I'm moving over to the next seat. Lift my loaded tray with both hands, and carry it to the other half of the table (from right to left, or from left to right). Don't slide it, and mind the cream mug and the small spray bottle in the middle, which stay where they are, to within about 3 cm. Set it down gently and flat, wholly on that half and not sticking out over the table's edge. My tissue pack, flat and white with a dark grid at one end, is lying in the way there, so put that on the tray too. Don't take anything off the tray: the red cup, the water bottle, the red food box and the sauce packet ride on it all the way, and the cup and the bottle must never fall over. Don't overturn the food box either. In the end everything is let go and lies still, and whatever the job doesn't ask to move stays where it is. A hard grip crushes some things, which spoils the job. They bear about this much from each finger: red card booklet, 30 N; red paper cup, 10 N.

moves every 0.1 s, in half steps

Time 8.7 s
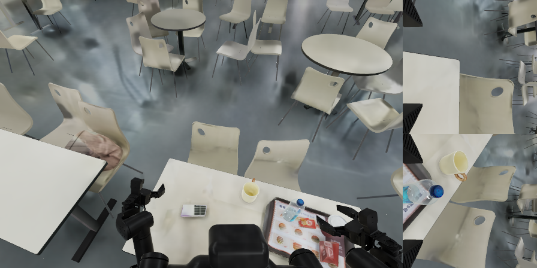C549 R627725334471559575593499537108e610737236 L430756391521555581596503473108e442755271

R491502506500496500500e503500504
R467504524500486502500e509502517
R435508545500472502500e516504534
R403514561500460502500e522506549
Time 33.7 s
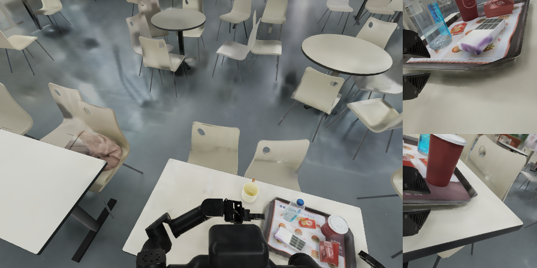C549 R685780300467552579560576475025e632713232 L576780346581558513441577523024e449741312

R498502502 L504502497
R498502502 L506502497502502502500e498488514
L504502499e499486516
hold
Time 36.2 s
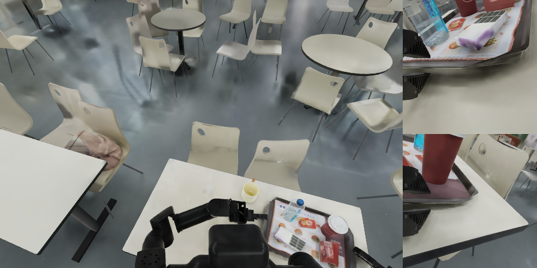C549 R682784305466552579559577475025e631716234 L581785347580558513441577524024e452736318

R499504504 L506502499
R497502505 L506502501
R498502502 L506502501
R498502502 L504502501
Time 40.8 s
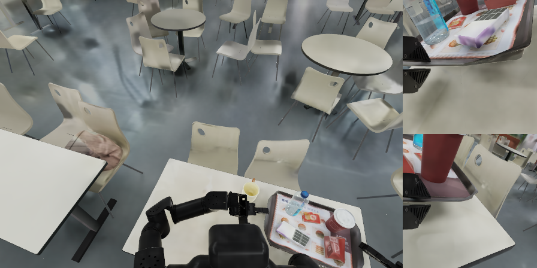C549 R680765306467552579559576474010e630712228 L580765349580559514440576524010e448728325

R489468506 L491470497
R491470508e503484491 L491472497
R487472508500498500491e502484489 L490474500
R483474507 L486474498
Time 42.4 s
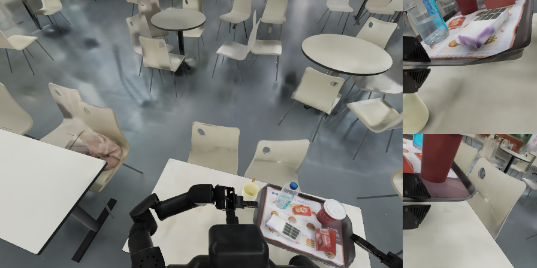C549 R665752312465552578560576476010e626708220 L564752352579559515439576523010e434723325

R470496513500496500491e494492489 L472498503
R470494515e497482484 L472498505500498500490
R469500509 L470500501
R469502509 L472502503
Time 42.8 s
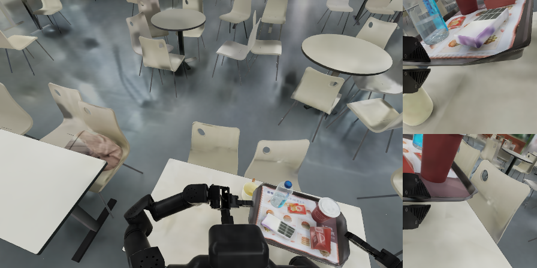C549 R659751315464552577560576476010e624707218 L558752353579559516439576522010e429722323

R469500511 L472500505
R470498513e497476480 L472498505
R470496513502496502491e498462476 L472498505502498498490
R468504505 L472502501
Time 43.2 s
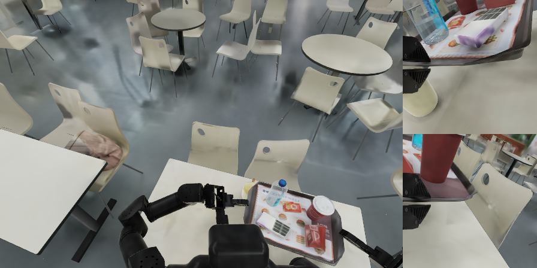C549 R654751317463551578560577478010e623705215 L552752354579559517439576521010e424721321

R467504508 L470502503
R469500511e494484487 L472498505
R471500511e496480487 L472498505
R469504507 L472500503498500500490
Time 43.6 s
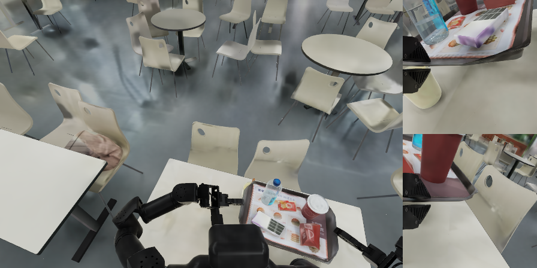C549 R648751319463551577560577478010e622703213 L546752356579558518439576521010e419720319

R469502509498496500491 L472500503
R469500511 L472498505500498500490
R470498513 L470498505
R469500511e492494491 L472498505
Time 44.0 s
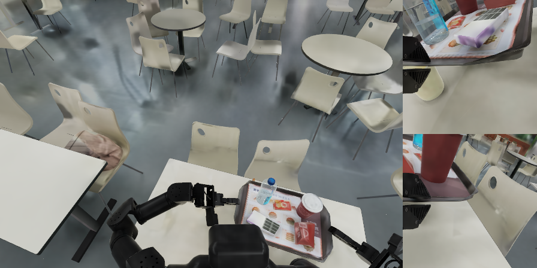C549 R643751321462552576561577478010e621704212 L540752357579559518438576520010e415718317

R469500511e494492491 L473498507
R469500509500498500491 L472498505
R469500511 L470498503500498500490
R467500511 L470498505
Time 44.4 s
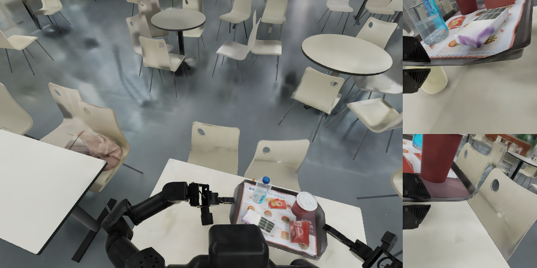C549 R638751323461552576561576479010e619703211 L535752358579559519438576520010e411716315

R467500511500498500491 L470500505
R469500511 L473500507
R470498513502496500491 L473500507
R470498513 L470500505
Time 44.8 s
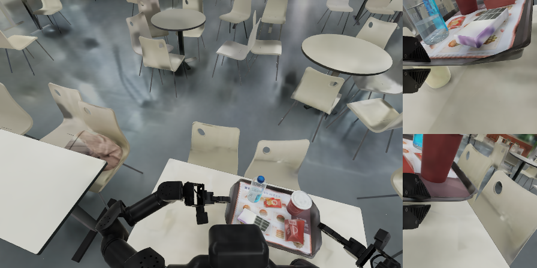C549 R632751325461552576561576479010e618704210 L529752359579559519438576519010e407715312

R468498513 L470498505500498500490
R467500511 L470498505
R467498511500498502491 L470500505
R470498513 L472500505
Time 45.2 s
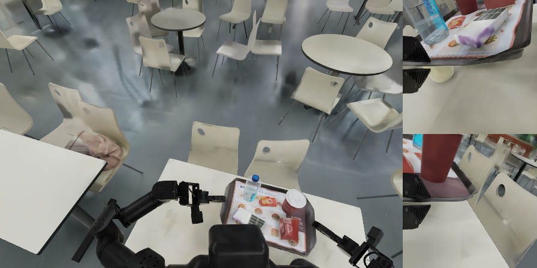C549 R627752327460552576561576480010e617705210 L523751360578559520438576519010e404712310

R470498513 L472500505
R470498513500496500491 L470500505500498500490
R468498513 L470500505
R468498513 L470500505
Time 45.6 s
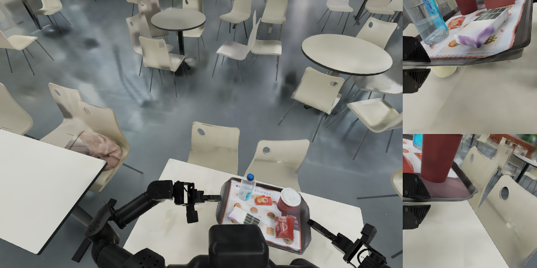C549 R622752330459552575561576480010e617706210 L518752361578559521438576518010e401710307

R467498511 L468500505
R469498511 L470500505500498500490
R470498513 L470500505
R468498513502498500491 L470500505
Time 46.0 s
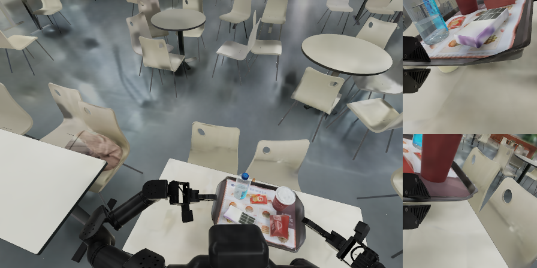C549 R616752332459552575562576481010e616707210 L512752363578559522438576518010e398708305

R467498511 L470500505e489498486
R467498511502496500491e502498500 L470500505e489498486
R468498513e504496501 L468500505500498500490
R467500511 L470502505
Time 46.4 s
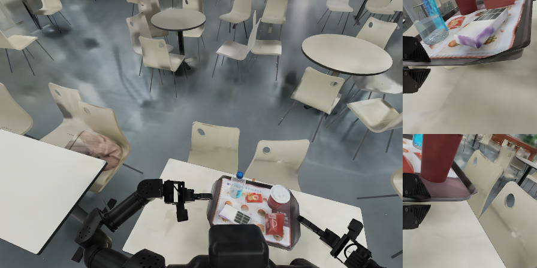C549 R611751334458552575562576482010e615707210 L506751364578559523438576518010e396707302

R467500510 L470502505
R467498511 L471500507500498500490
R465498512500496502491 L469500507
R465498512 L469500507
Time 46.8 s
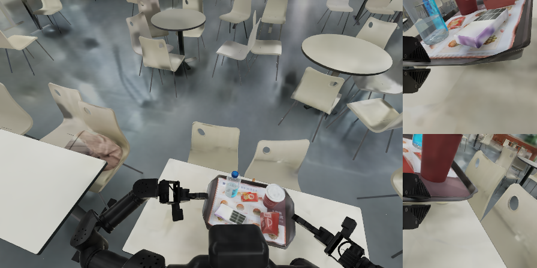C549 R605752336457552574562576482010e615708210 L501751365578559523437576517010e393705300

R466496514 L467500508
R468496513 L469500507500498500490
R468496513 L471500507
R467496511 L469500507
